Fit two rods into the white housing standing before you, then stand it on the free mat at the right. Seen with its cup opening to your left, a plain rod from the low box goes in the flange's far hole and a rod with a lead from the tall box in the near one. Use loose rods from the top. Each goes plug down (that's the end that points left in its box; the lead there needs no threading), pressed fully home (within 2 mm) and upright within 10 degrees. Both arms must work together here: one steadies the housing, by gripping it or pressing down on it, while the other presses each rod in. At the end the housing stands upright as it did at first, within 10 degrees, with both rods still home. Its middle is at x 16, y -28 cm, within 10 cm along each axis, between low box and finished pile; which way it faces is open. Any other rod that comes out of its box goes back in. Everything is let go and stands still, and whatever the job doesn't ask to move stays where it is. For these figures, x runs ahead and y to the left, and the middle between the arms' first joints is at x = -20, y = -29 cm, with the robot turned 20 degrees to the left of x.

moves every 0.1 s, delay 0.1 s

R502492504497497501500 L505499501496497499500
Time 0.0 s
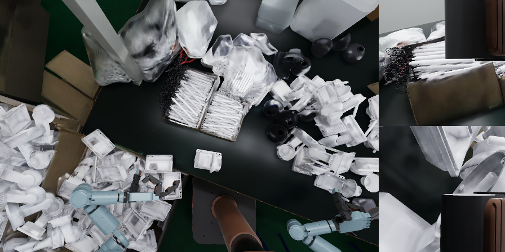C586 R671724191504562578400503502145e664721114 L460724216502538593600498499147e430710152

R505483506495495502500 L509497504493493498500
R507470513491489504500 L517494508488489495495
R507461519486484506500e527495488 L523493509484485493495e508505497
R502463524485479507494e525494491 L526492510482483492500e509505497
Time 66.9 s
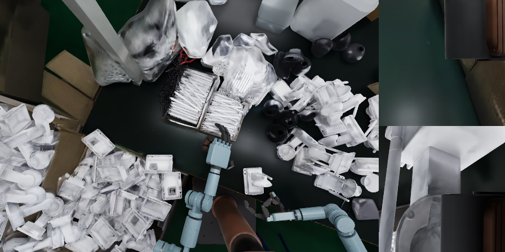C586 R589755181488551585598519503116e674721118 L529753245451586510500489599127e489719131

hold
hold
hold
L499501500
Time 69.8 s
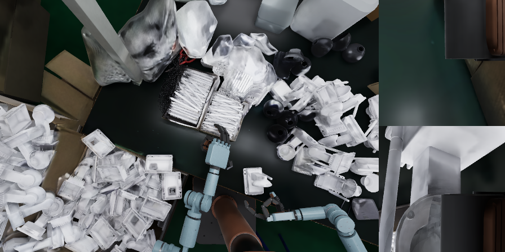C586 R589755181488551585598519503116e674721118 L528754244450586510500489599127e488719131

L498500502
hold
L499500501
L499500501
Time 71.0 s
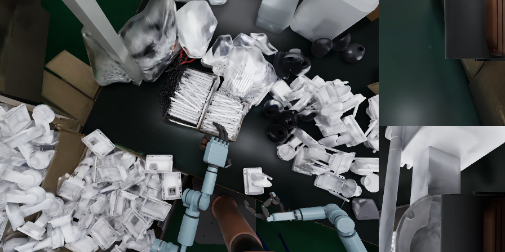C586 R589755181488551585598519503116e674721118 L526753246451587509500489599127e486719132

L500500500
L500500500
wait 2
L500491500500500500496
L500483500
L505481509506500498473
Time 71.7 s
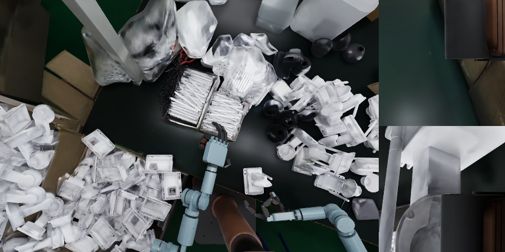C586 R589755181488551585598519503116e674721118 L525751247450586510500489599126e486719133

L509483517512500498475
L510489522514500499471
L511494524514500498475
L509499524511501499469
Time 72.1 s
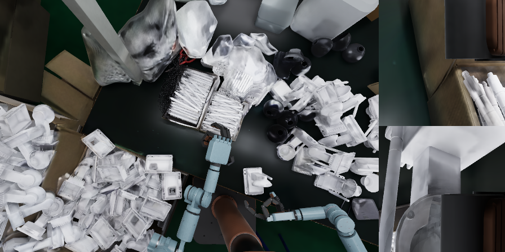C586 R589755181488551585598519503116e674721118 L530745254454586523499473596072e484719139

L508503523509501500476
L505506519505500500477
L502509515502500500484
L501505509501500500495
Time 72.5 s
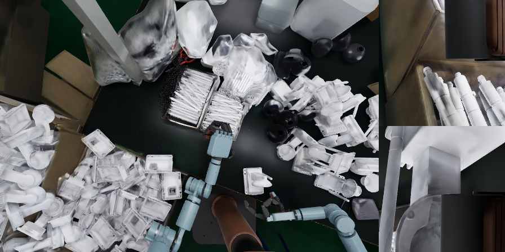C586 R589755181488551585598519503116e674721118 L532748262454583532499463593027e482717150

L500501503
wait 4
L500501500
L500502501499500500500
L500503501
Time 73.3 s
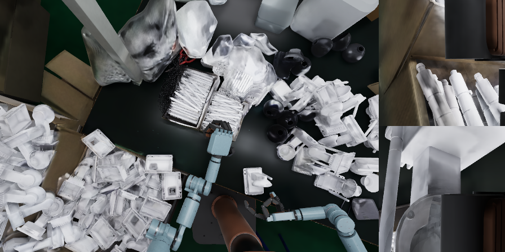C586 R589755181488551585598519503116e674721118 L532749264454583532499463593023e483715152

L501503501
L501502501499500500500
L500502501
L500502501
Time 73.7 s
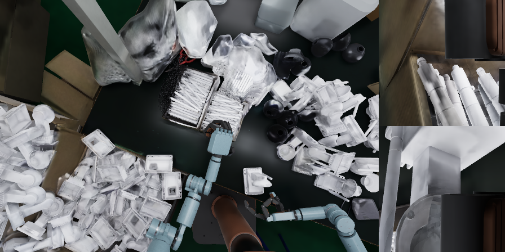C586 R589755181488551585598519503116e674721118 L532750264454583532499464593023e483715153

L500502501
L500502500499500500500
L500502501
L501503501
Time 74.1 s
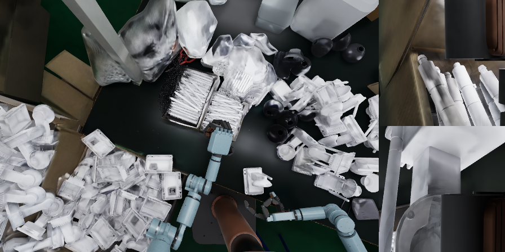C586 R589755181488551585598519503116e674721118 L532751264454583531499465594023e483715153

L501503501499500500500
L500502501
L500502501
hold
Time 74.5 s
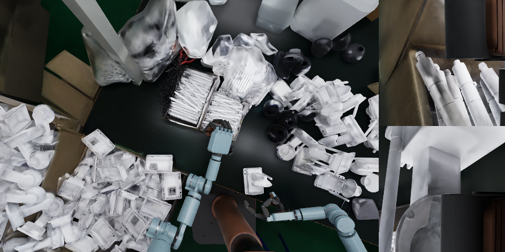C586 R589755181488551585598519503116e674721118 L532752265454584530499466594023e484714154

L500501500
L500502500
L500502500
L500502500
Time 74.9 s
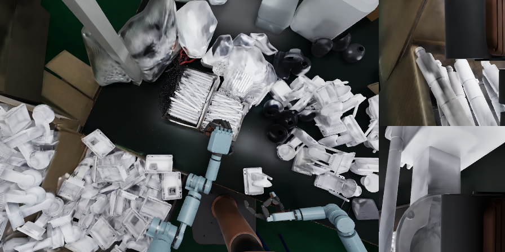C586 R589755181488551585598519503116e674721118 L533753265455584530499466594023e484714154

L500503501
L500500500
L500500500
hold
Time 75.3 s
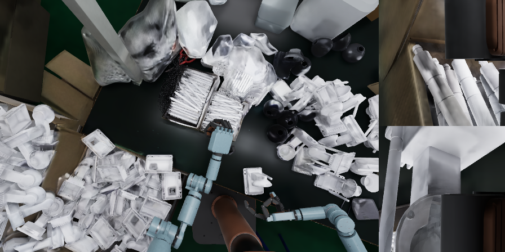C586 R589755181488551585598519503116e674721118 L533752265455584530499465594023e484714155

hold
hold
hold
L500503499
L500505499
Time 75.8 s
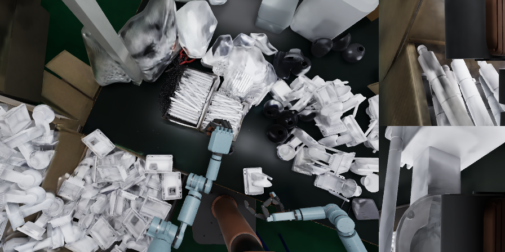C586 R589755181488551585598519503116e674721118 L533753265455584530499465594022e485714155

L499506499
L499506499
L500505499500500501496
L500504499
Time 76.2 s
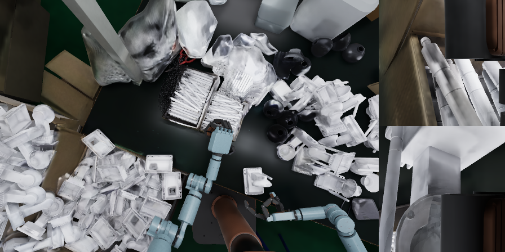C586 R589755181488551585598519503117e674721118 L534754265455584531499465594019e485713156

L500503499
L500502499
hold
hold
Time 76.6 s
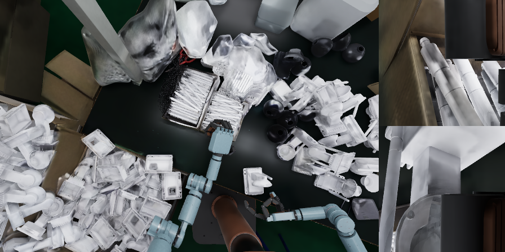C586 R589755181488551585598519503117e674721118 L534754265454583532499464593019e485713156

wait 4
R497506506500502500500 L500502500499501500494
R494512513500503499500 L500503500499501500494
R493514516500503499495 L500502501500500500493
R493514517501504500495 L500502501500500500495
R495511515500502500495 L500502500
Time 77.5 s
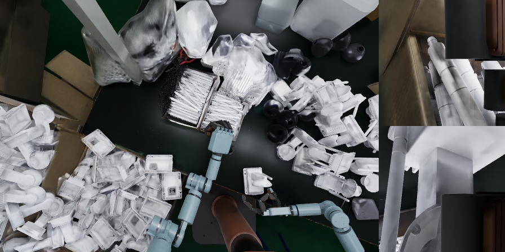C586 R587759187492551586598519498115e671721121 L533754265455583532500464593006e485713157

R497508512
R497504507500500500484 L500497499
R497501502500501500485 L500493499
R497500500500500500485 L500486500
